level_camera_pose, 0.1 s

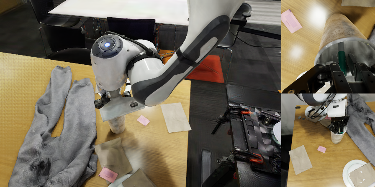R -109 526 418, -10 97 24, -93 0 -38, 24. Camera 646, 0 73 69, 100 1 0
R473632354490597524407500462024

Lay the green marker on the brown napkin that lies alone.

R473632354491597524408500462022
